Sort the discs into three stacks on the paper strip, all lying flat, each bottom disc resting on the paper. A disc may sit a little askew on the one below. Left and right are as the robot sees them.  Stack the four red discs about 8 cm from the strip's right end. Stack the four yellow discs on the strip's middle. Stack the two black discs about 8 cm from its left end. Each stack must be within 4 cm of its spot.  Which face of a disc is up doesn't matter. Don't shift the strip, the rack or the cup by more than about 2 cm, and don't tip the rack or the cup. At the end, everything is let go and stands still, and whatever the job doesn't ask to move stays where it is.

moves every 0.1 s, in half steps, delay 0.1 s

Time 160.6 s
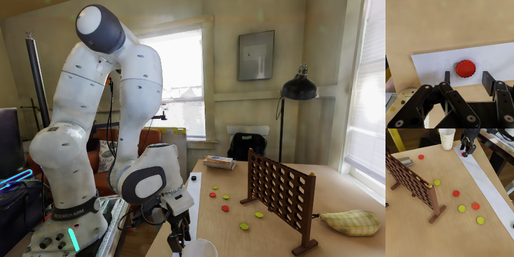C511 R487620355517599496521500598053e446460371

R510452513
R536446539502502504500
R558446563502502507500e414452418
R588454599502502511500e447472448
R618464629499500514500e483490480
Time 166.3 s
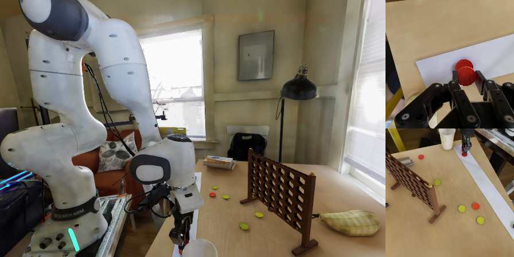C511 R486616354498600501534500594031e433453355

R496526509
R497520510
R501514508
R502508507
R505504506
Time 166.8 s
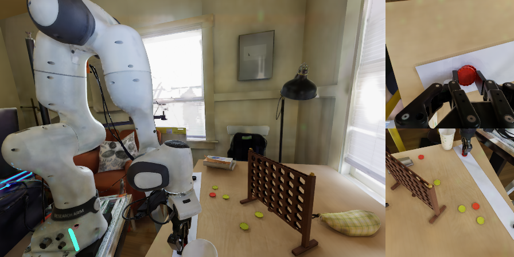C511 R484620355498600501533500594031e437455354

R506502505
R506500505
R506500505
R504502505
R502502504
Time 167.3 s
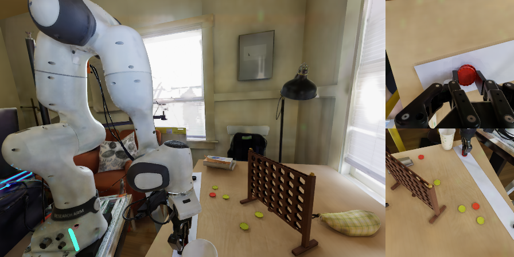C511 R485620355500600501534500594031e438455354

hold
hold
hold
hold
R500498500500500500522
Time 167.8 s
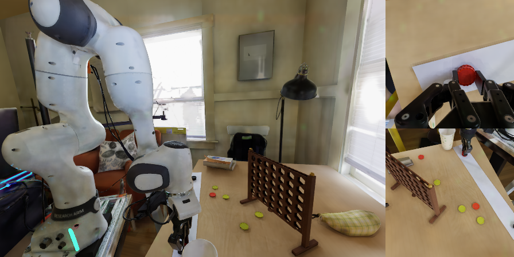C511 R485620355500600501534499594031e438456354

R500498500500500500522
R500498500500500500522
R500498500500500500514
R500486500500500500505
R500474500
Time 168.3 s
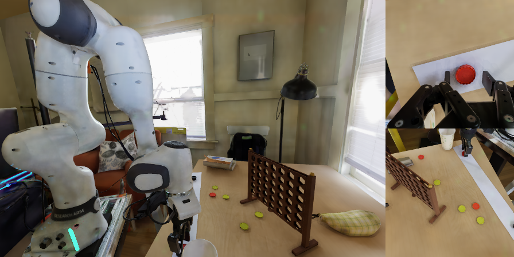C511 R485620355500600501534499594053e438455354

R508450503
R513428502
R539424512498496503500
R564426521495494504500
R601448528496492505500
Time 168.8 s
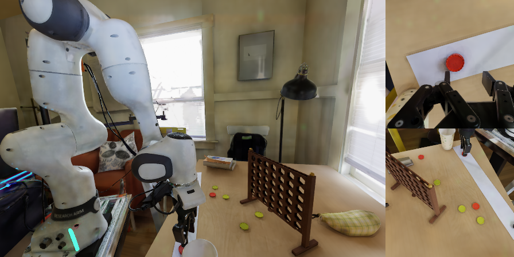C511 R492612359502600501534498594053e433453356

R627468530499492504500
R638488519501492506500
R640504507502492507500
R630516480501492508500
R624520455501492508500
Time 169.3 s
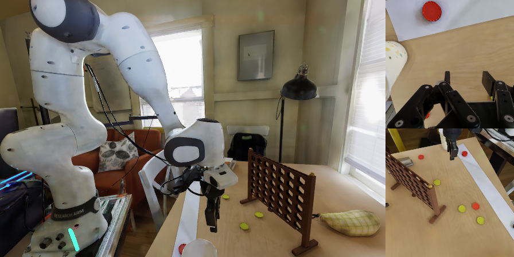C511 R517606361503600500529499596053e437455355

R612526424501492508500
R602530404501490508500
R585538384501488508500
R570544373501488508500
R553550382502488507500
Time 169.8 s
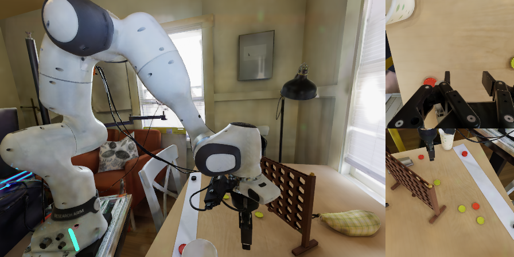C511 R534608346503600499527500596053e448463348

R540554397502488507500
R524554431502490507500
R516552459502492507500
R508546486502492507500
R504542498504492505500
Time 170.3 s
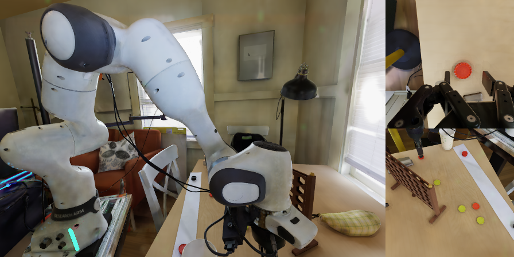C511 R541617329502600499524500597053e455472339

R502534501502492504500
R502528501502494504500
R503520500502494501500
R503516500
R503512500
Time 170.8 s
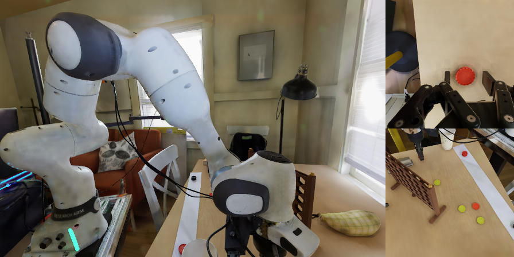C511 R541622329500600500524500597053e458475338

R503508500
R504506501
R504506501
R503506500
R502504501
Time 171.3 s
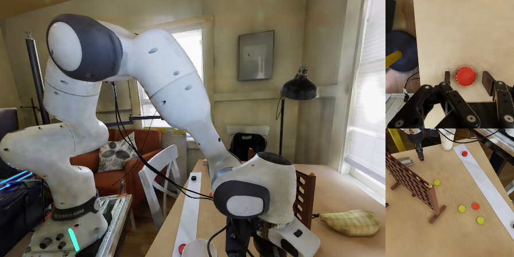C511 R541623328500600500522500598053e458476338

hold
hold
hold
hold
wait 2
R499500502500502500460
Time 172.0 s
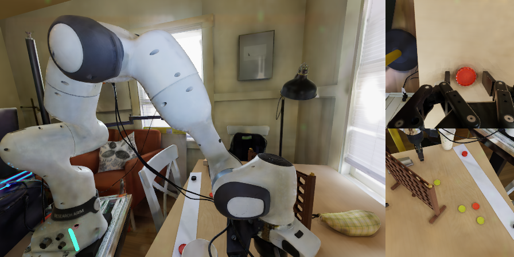C511 R541623329500600500521500598053e459477337

R499500502500502500460
R499500502500502500460
R499500502502502501461
R499500502502502501469
R499500502502502501469
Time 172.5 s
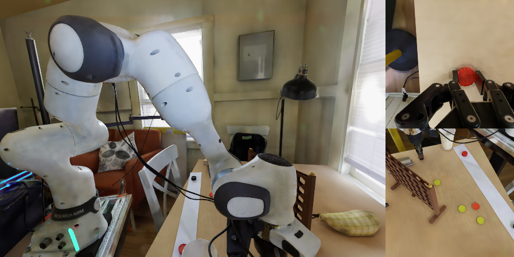C511 R541623328500600500521500598031e459477338

R499488502500500500469
R499476502
R497454510
R493434520
R478428556500502503490
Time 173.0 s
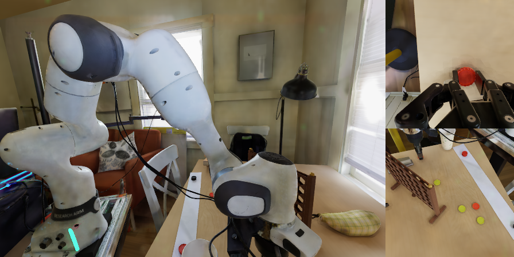C511 R542622329501600500522500598031e458475338

R458430589
R429450622501506506490
R407466640498508506490
R386478632498510506490
R378482616498512503490
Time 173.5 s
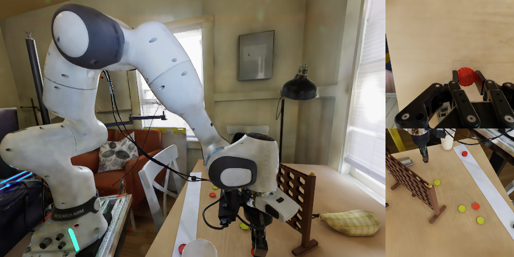C511 R536614350500600501523499597031e453468346

R365482584497512500490
R356480559498512499490
R343478530498512499490
R333478510497512498490
R331478486497512498490
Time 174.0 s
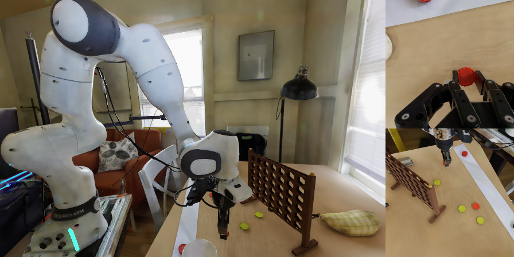C511 R514615363499600502528499596031e445460353

R330478470497512498490
R348482459497510498490
R369486454497506498490
R406494465
R435504474
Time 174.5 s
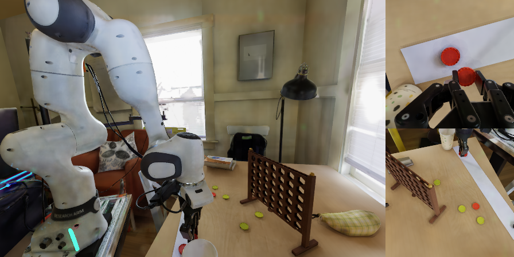C511 R490615357498600502535499594031e435454355

R462510484
R477516490
R486516499
R488518506
R491516508
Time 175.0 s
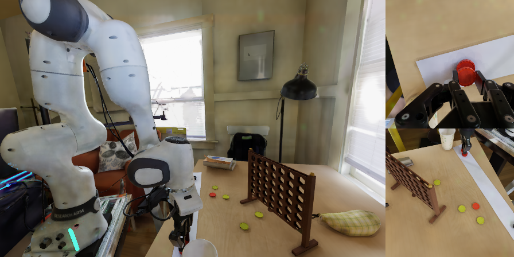C511 R486618354499600501534500594031e434454354

R492512507
R495508506
R496504505
R496502505
R498500506
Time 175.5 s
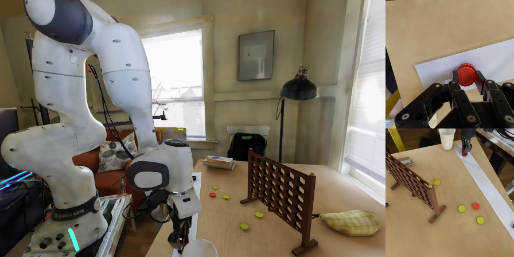C511 R485619355499600501534499594031e436455354

R498500506
R498500503
hold
hold
hold
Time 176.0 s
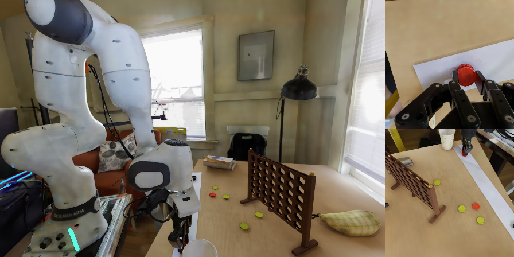C511 R485619355500600501534500594031e436455354

hold
R498500499500502500522
R498500499500502500522
R497500500500500500522
R499498502500500500514
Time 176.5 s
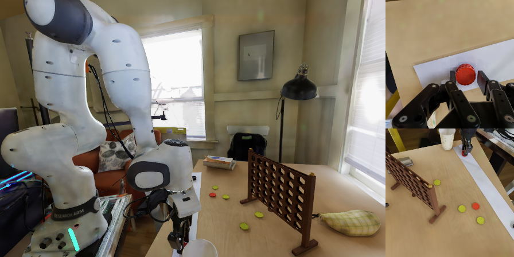C511 R485619355500600500534500594043e436455354

R499492502500500500505
R499484502
R501470508
R503458512
R514452538
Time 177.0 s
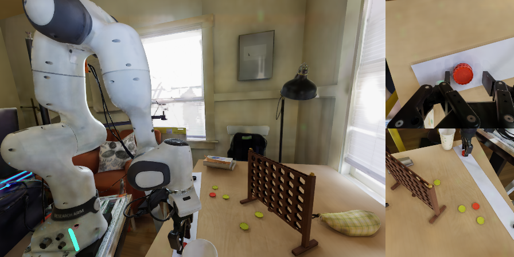C511 R486618357501600502535498594053e435454355

R518452559
R534462595496496505500
R546472622
R560482643
R568488653
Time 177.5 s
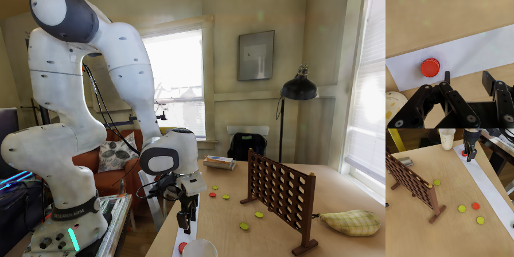C511 R493612375502600501533498594053e434453360

R571496656
R572504657498502506500
R574510655498502506500
R575516656498502506500
R572520647497500508500
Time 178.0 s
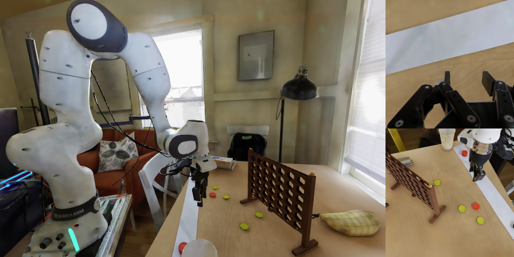C511 R504611401503600502534498594053e440456368

R570526637497500508500
R560532613497502508500
R552538591495502506500
R537542560495502506500
R526544539495500506500
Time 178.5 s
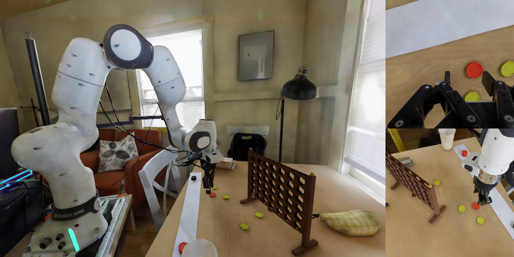C511 R515615426502600502534497594053e451465375

R516542519496500505500
R510540507495500504500
R506532505
R507526508
R507518510
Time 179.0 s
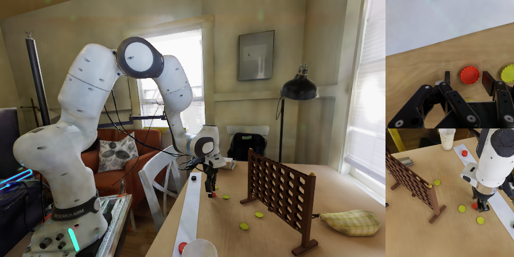C511 R516622427500600501534499594053e457470378

R506512512
R507508510
R507504510
R506504509
R504502511
